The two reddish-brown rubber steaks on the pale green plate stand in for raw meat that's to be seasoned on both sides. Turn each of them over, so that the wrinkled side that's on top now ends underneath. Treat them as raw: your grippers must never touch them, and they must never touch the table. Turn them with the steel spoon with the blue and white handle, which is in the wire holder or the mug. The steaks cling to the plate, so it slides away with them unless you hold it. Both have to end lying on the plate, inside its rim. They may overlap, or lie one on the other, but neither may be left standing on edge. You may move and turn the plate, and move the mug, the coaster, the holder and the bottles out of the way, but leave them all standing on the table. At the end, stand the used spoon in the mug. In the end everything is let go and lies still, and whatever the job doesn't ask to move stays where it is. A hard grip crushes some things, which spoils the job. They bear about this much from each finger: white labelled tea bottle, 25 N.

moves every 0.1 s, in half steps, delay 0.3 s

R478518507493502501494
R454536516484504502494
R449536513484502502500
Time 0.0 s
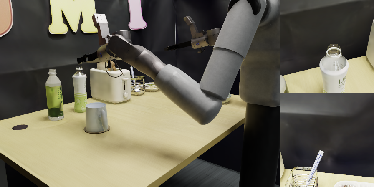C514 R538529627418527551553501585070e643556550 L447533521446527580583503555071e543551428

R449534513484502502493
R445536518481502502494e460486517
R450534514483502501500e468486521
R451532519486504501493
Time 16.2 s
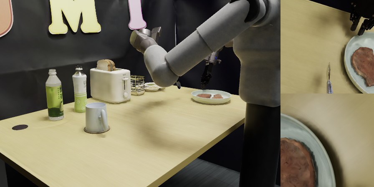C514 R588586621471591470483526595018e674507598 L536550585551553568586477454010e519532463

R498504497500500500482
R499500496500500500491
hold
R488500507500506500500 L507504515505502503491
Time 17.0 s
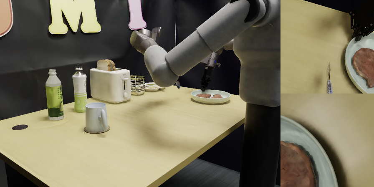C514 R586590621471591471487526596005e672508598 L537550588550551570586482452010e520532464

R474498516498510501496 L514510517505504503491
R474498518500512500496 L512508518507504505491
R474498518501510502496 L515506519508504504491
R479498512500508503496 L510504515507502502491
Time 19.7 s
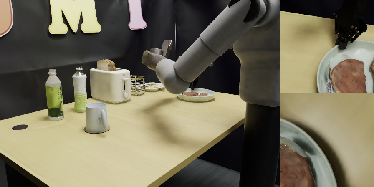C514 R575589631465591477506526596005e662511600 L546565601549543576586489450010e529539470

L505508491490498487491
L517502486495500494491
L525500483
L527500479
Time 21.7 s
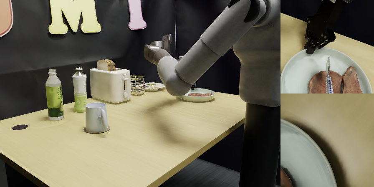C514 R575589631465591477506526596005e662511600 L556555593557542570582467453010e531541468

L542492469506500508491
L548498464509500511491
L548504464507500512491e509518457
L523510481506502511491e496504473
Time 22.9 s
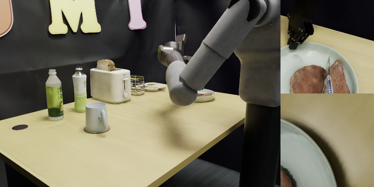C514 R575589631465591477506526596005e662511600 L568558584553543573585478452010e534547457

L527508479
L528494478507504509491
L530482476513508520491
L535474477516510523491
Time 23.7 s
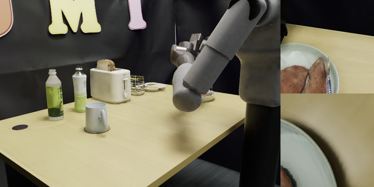C514 R575589631465591477506526596005e662511600 L580555577551543575584496446010e536549451

hold
hold
hold
hold
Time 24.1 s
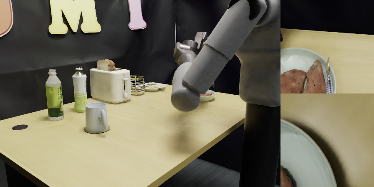C514 R575589631465591477506526596005e662511600 L580554576550543575583498445010e534548450

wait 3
L474500513500504500491
L446502525500508500491
L438502529
L438502529498504501491
L438502529498510501491
L440502527500506503491
L443500528500506500491
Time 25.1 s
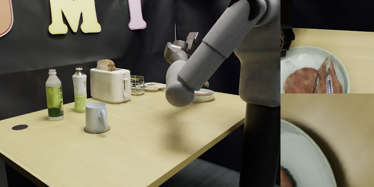C514 R575589631465591477506526596005e662511600 L572555580555543572580497440010e529544453

L440500530500510500491
L444500529
L457510536
L468524543
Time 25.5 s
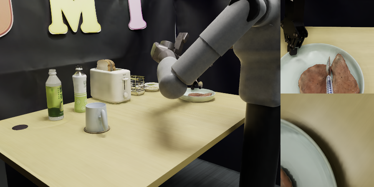C514 R575589631465591477506526596005e662511600 L560555585560543568576497435010e525539459

L465530549
L469526545
L478518533
L489522519496500498491
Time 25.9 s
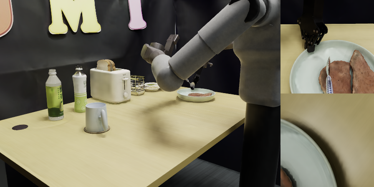C514 R575589631465591477506526596005e662511600 L552559592560543568576498435010e524536466

L495528509495500497491
L497528505496502495491
L498516504
L497510505495500497491
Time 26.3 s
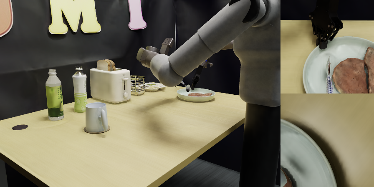C514 R575589631465591477506526596005e662511600 L549564597560543567576496435010e525534471

L498510507492500493491
L496512508491500492491
L497508505493500495491
L498506504491500492491
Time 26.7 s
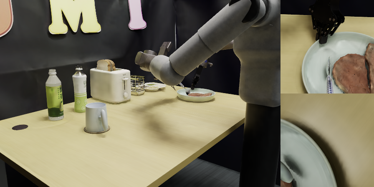C514 R575589631465591477506526596005e662511600 L548567597562543565575491435010e526534474

L498510501488500489491
L498508501488500489491
L502506499488500489491
L506504498492500493491
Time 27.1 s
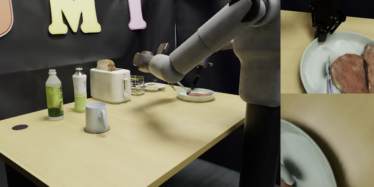C514 R575589631465591477506526596005e662511600 L548568598565543563574482436010e526532477

L509502495
L510502497e492492499
L509502495e492492499
L507502497
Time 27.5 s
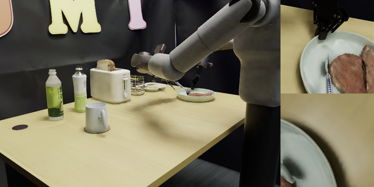C514 R575589631465591477506526596005e662511600 L547568598566543562574476437010e526531479

L507502497
L507502497
L507502497
L506502498
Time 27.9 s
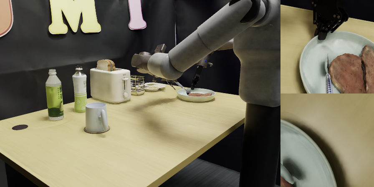C514 R575589631465591477506526596005e662511600 L547569598566543562574476437010e525530478

L506502498
L506502498
L504500499
L504500499
L504500499
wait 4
L503494500499500498490
L503486500498500497490
L502474499496500495490
L500464500
L498470501
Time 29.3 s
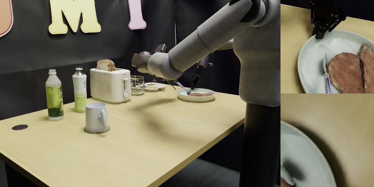C514 R575589631465591477506526596005e662511600 L548568597567543561574474438011e525530478

L497484502
L494492502
L494492502
L494492502
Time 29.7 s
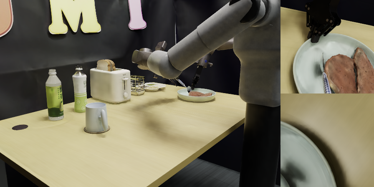C514 R575589631465591477506526596005e662511600 L549565597568543560573472437011e524529478

L494492502
L494496502
L494498502
L494498502
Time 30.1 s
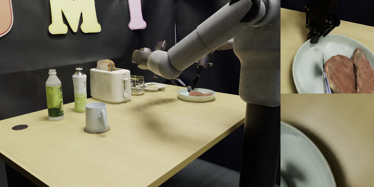C514 R575589631465591477506526596005e662511600 L549564597568543560573472437011e524529478

L494498502
L494500502
hold
hold
hold
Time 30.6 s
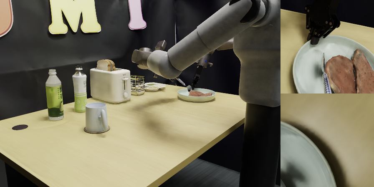C514 R575589631465591477506526596005e662511600 L549564597568543560573472437011e524529478

hold
L503488498498500497490
L505474493496500495490
L511468488496502495490
L514472486496502495490
L516478485495502494490
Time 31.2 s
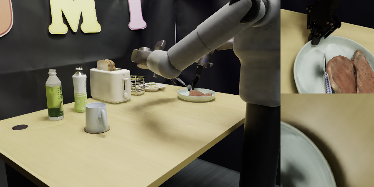C514 R575589631465591477506526596005e662511600 L549562597568542560573470438011e524529478

L516482482493500495490
L518488481495500497490
L518492481498500497491e489502480
L526496472501500502491e490512465
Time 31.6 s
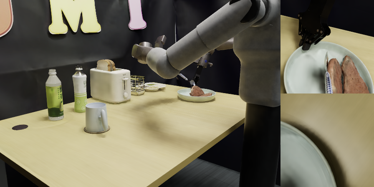C514 R575589631465591477506526596005e662511600 L551556594570542558571466439010e522529476

L533502461506500511491
L539504456509502511491
L539510456509502511491
L519514479507500509491
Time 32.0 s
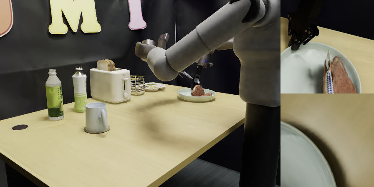C514 R575589631465591477506526596005e662511600 L556554589569542559572468438010e521531470

L498516501506500508491
L492522506
L497526502
L511522488
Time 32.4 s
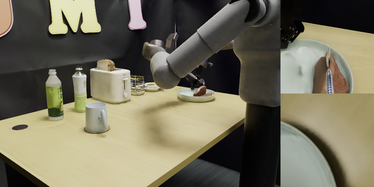C514 R575589631465591477506526596005e662511600 L560555585567543561573476436010e521534463

L521520478
L524518473
L524516473
L523510474
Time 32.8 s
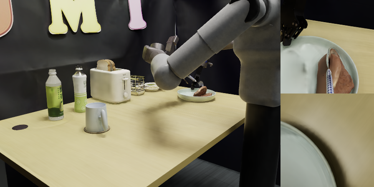C514 R575589631465591477506526596005e662511600 L561559583567543561573477436010e522536462

L523508474
L523494474508502507491
L526482474517506515491
L527476473522508521491
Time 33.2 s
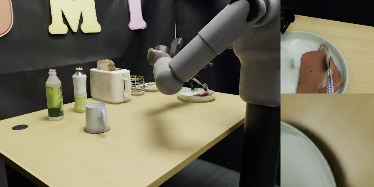C514 R575589631465591477506526596005e662511600 L566561579566543561573478436010e523538457

L529478472520508522491
L518488481510506513491
L507496492
hold
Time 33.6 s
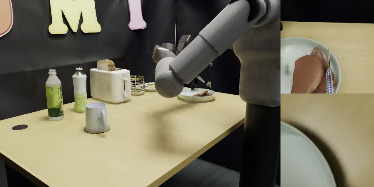C514 R575589631465591477506526596005e662511600 L571556574564543564572496431010e522538452

hold
hold
hold
L503506495493498511491
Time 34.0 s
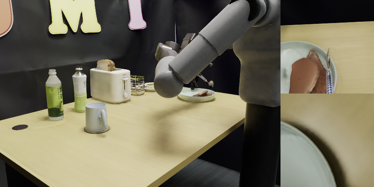C514 R575589631465591477506526596005e662511600 L572556573564543563571497430010e522538451

L511512488485496520491
L514516492493498513491
L512526498
L495530509
L482524517
L471512528
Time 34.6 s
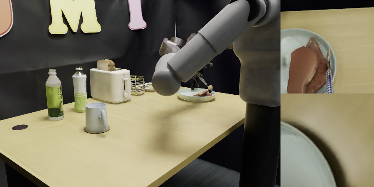C514 R575589631465591477506526596005e662511600 L573559572558552562573500431010e521537452

L467508532
L462508533
L461508534
L459506535
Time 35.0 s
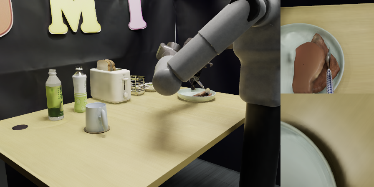C514 R575589631465591477506526596005e662511600 L568563576559552562573499431010e521536454

L460502537
L477472523
L496444508
L514430492
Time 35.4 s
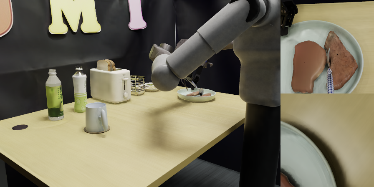C514 R575589631465591477506526596005e662511600 L560565582559552562573499431010e520534459

L518436481
L512464486
L505484496
hold
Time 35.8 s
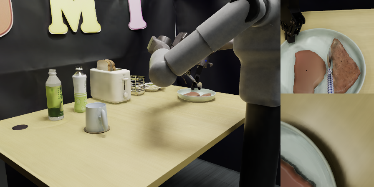C514 R575589631465591477506526596005e662511600 L561554581559553561573499432010e518532460

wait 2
L498498501526522526491
L500498500550546553491
L500506497557554565491
L499506498558554563491
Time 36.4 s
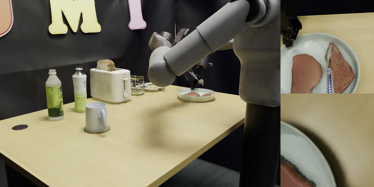C514 R575589631465591477506526596005e662511600 L562552581559551563568510428010e517530459

L499506498557554562491
L496504498557554562491
L499502498557554562491
L499504498557554562491
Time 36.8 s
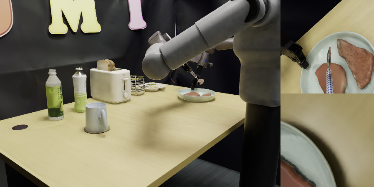C514 R575589631465591477506526596005e662511600 L562552581559552562519565427010e513525459

L499502498557554562491e502500509
L502500499559554561491e506506511
L506496501559554558491
L506502498557554559491
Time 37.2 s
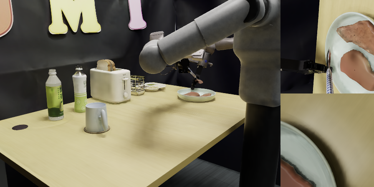C514 R575589631465591477506526596005e662511600 L560553581558554561459584465010e512522460

L506500498560558562491
L506500498563562570491e476450509
L530506486540540560491e483466501
L556510474515514547491
